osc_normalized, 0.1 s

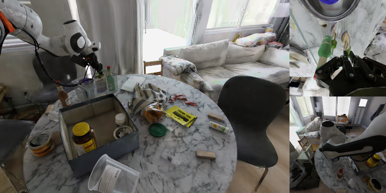R 787 258 127, 34 -2 -94, 7 100 0, 15. Camera 230 -506 551, 67 47 -57, 57 -82 0

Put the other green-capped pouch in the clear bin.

[0.000, 0.000, 0.000, 0.000, 0.000, 0.000, 0.18]
